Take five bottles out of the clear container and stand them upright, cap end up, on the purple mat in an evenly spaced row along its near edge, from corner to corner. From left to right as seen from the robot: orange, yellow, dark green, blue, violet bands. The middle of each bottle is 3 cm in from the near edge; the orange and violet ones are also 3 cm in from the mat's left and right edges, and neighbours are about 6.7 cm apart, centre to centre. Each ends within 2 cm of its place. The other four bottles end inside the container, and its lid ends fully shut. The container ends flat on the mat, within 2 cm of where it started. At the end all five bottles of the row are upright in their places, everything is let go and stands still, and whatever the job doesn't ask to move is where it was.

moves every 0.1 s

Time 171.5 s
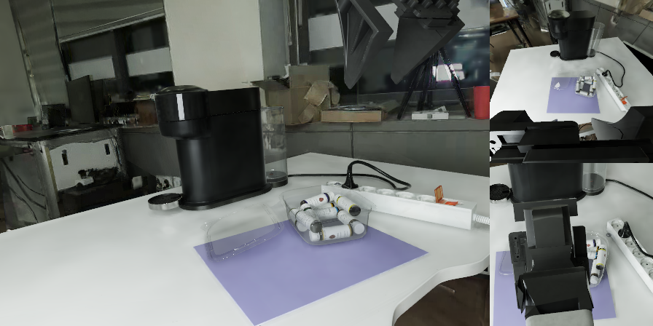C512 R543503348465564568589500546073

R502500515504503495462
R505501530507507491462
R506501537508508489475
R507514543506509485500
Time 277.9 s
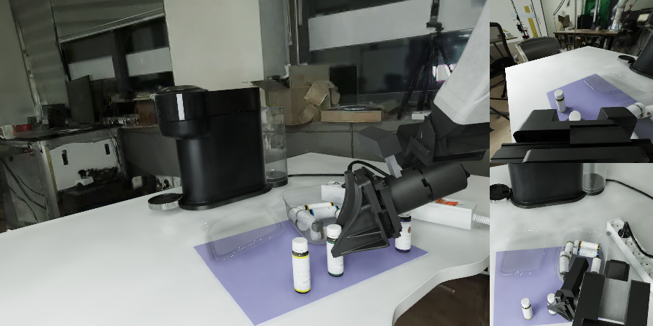C512 R532564362406533503504501600035

R500500498499500499521
R500497501
R499497502
R499496502
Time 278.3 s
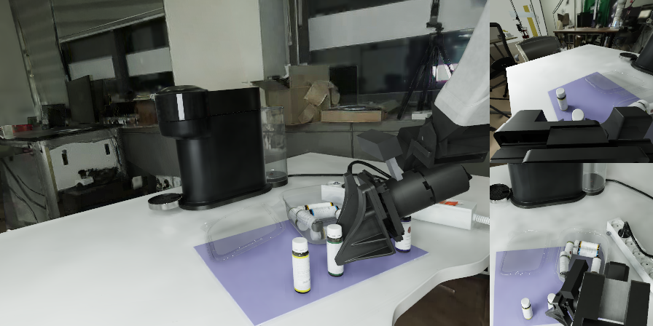C512 R532564361406534503504502600046

R499496503
R499496503
R502479506504500500500
R504462510507499501500
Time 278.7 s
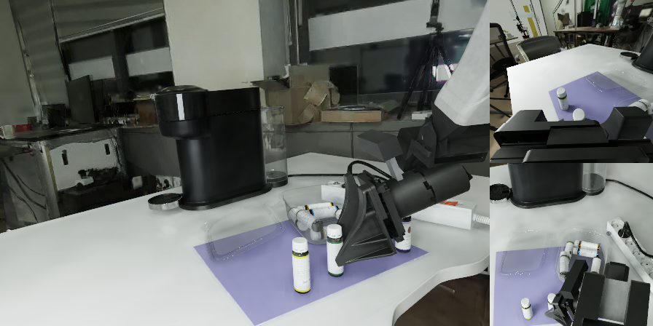C512 R533564361406535502504503600046

R509453511507500499500
R513451512507501497500
R512451508505502493494
R512454505503502490494
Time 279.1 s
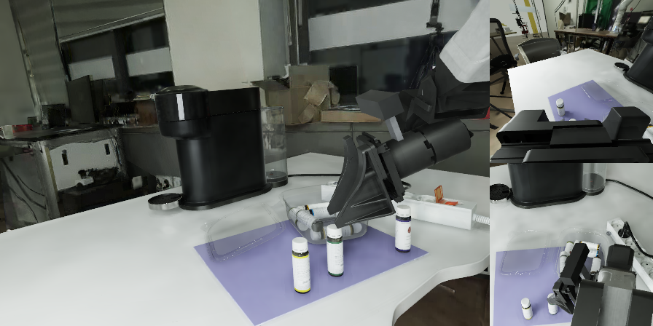C512 R533551364407536504502496600043

R511450511507504485500
R510444517511504482500
R509456527512505479500
R506469533511505477500
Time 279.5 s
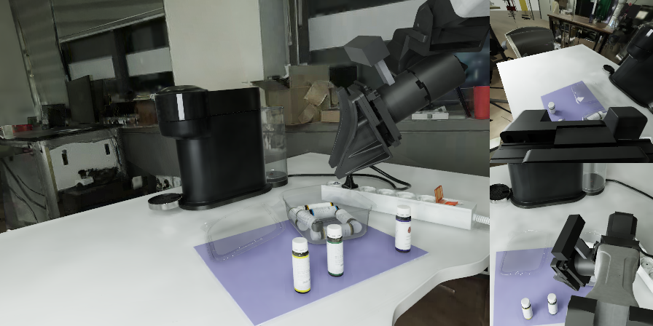C512 R536533372415551513505482598039

R506491538510505478500
R508506540509505479500
R509519539507505482500
R508526540506505482500
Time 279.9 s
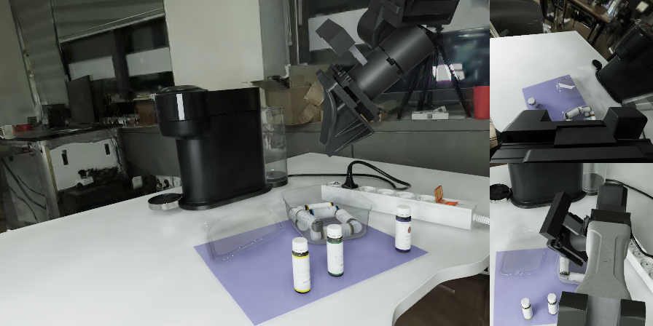C512 R536529384426563524504468595039

R506524542508504483500
R504519546510504484500
R504518548511504484500
R504519550512504484500
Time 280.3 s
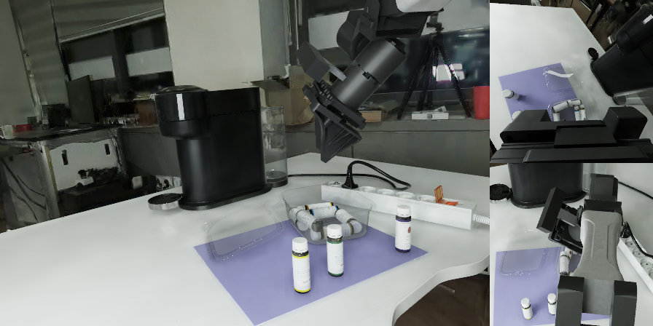C512 R537534396437571532501460591039

R503519546511503485500
R502521546511503486500
R502523548511503485500
R502520541510503488500
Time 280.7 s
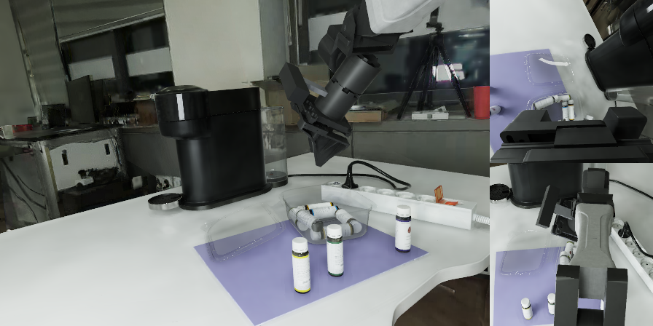C512 R537538409449576540496452587039

R501525538509502489500
R501526533507502490500
R500523531507502491500
R501524522503501494500
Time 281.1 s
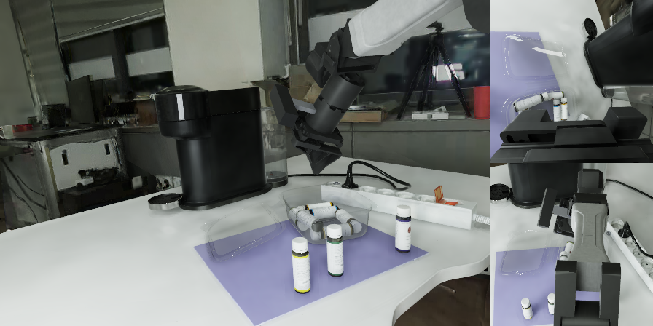C512 R537545416457578544492448585039

R502524513501501496500
R503523510500501497500
R503521508
R501521507499501499500
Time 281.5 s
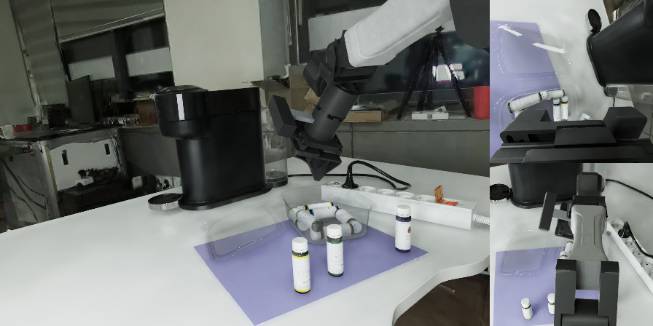C512 R538548418460580544491449585039

R500520507499500500500
R500517506
R500517504498500500500
R500517502
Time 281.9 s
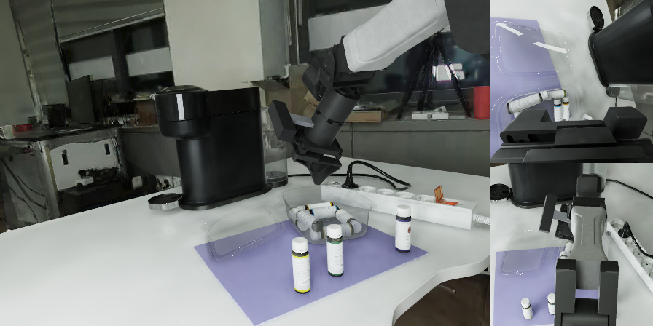C512 R538550418460581544491449586039

R500520501497500501500
R501520499496500501500
R501520499497500501500
R501520500497500501500
R502519500497500501500
R502519500497500501500
R502519500497500501500
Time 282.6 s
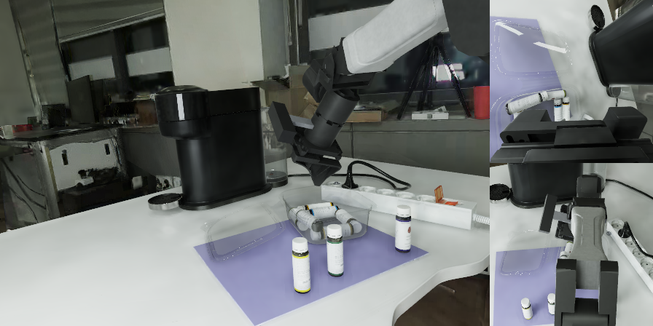C512 R538551418460581543491449586039

R500517499
R498512500
R498504500
R498500501
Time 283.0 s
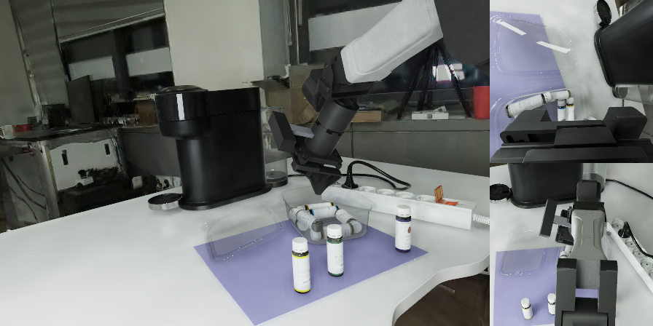C512 R538556417460582541490452587039

R498499501
R499498501
R500497501
R500498500
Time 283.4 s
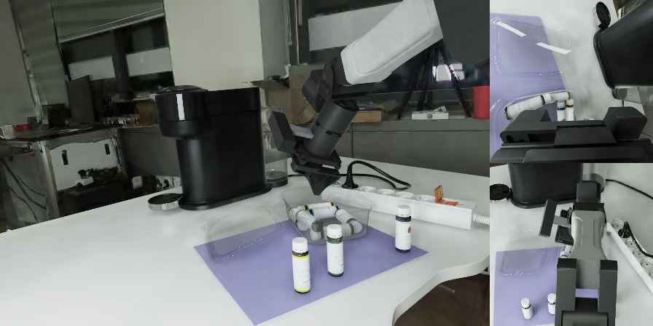C512 R538556418459582541490452587039

R501498500
R501498500
R501497501
R501497501
R501497501
R501497501
R501497501
R501497501
R501497500
R500497501
R500497500
R500497500
R500500500
R500503500499500499500
R501505500
R501508499
R501512498
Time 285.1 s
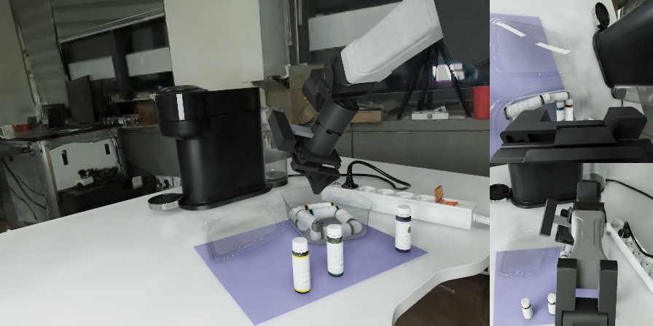C512 R538556418459581541491451587039

R501514497497500499500
R501517497497500499500
R501520497496500499500
R501521497496500499500
R501523496496500499500
R501522496496500499500
R501519497496500499500
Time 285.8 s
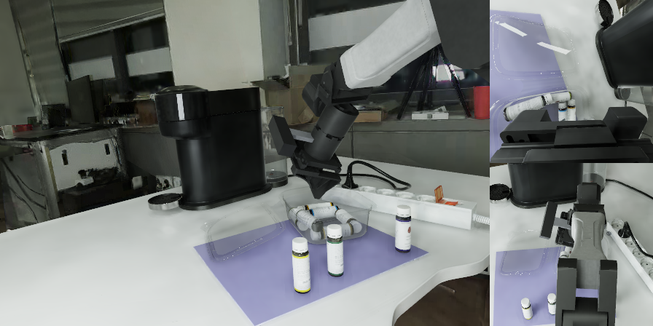C512 R538558417459582540490453588039

R501521496496500499500
R501523496496500498500
R501521496496500499500
R501521496496500499500
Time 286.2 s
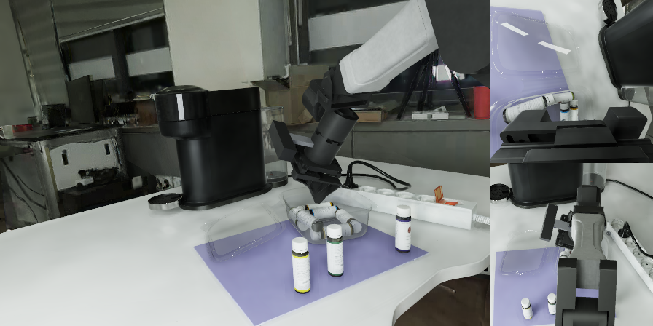C512 R538560417460583539490454588039

R501522495496500498500
R501521496496500499500
R502521496496500499500
R501522495496500498500
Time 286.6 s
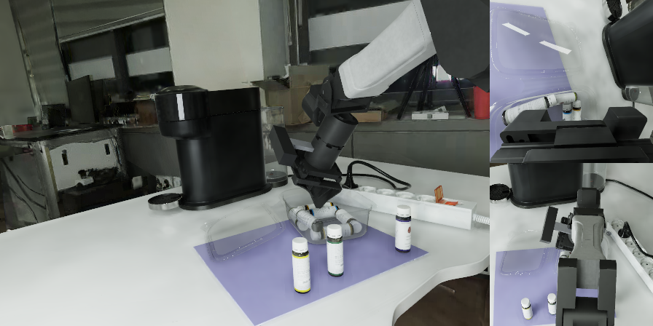C512 R538563416460584537490456589039

R501521496496500499500
R501521496496500499500
R501521495496500499500
R501519496496500499500
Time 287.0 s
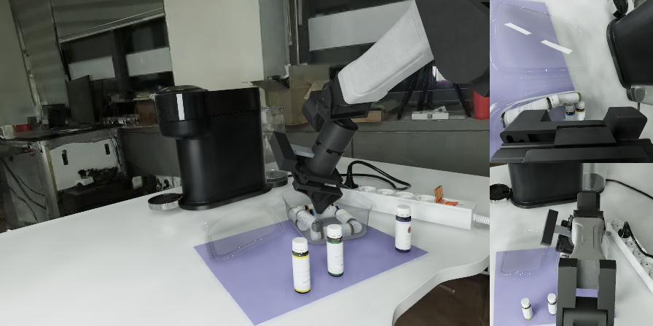C512 R538566416461585536490457590039

R501519496496500499500
R501520495496500499500
R502520494496500498500
R502520494496500498500
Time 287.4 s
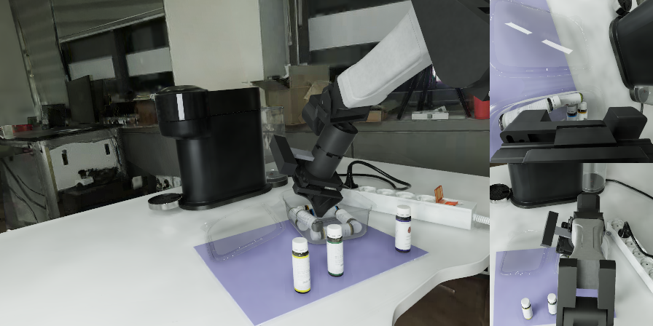C512 R538568416461585535490458590039

R502522493496500498500
R502522493495500498500
R502524492495500498500
R502524492495500498500
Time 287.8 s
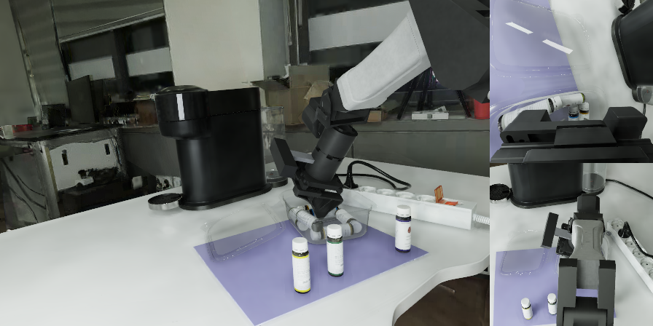C512 R538569415461586534490459591039

R502525492495500498500
R503528491494500498500
R503530490494500498500
R503532490494500498500
R500500500500500500500
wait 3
R501515496497500499500
R502529492495500498500
R502531492494500498491
R503534491494500498491
R503536489493500498489
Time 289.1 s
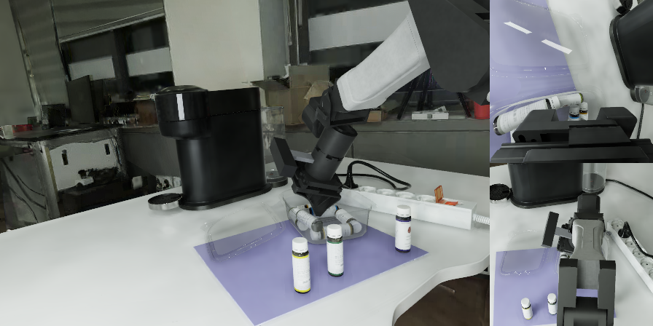C512 R538569416461585535490458590027

R503539485492500498500
R503540486492500498481
R504541485491500497485
R504538486492500497489
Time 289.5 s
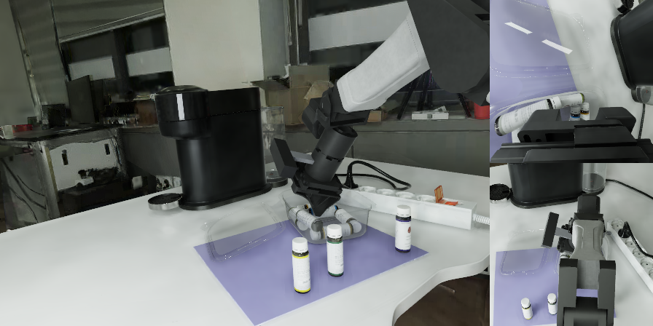C512 R538570416461585535490458590020

R503537486492500497490
R502522491495500498491
R501507496498500499491
R500493500501500500490
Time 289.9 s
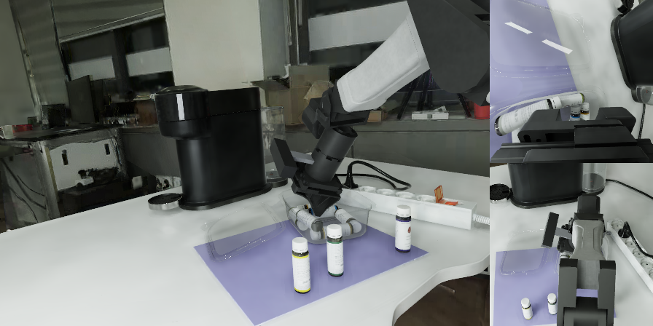C512 R538570416461585535490458590020

R498479504504500501490
R498472504504500501490
R498464505505500501490
R499454503504500501490
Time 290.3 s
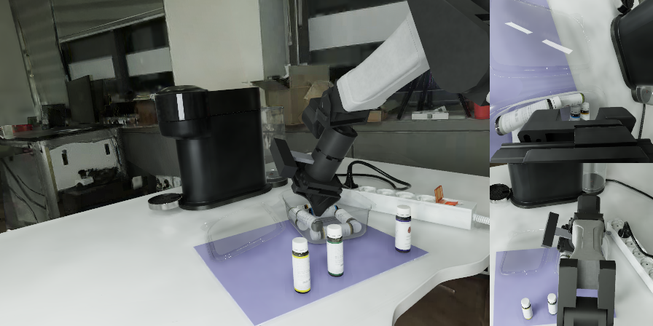C512 R538569416461585534490459591020

R499444502504500501490
R499442502503500501490
R499445501502500500490
R499450501
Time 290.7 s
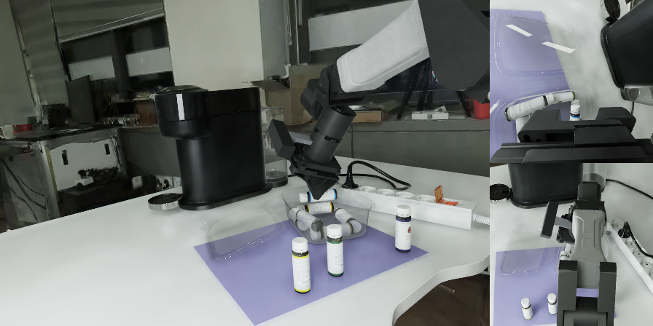C512 R538558418460585536490457590020

R500458500502500500490
R501473495
R502486490
R502489490
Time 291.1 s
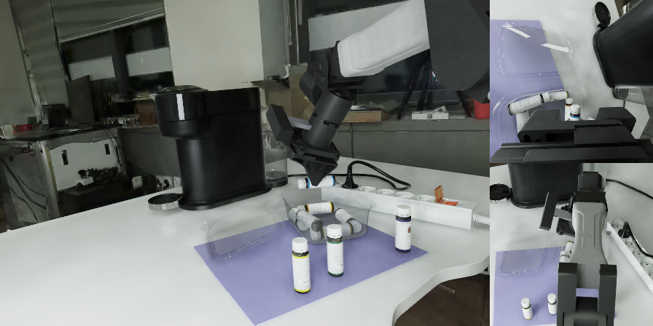C512 R538554418460584536490457590020

R502486492
R501481495
R500479497
R500479497
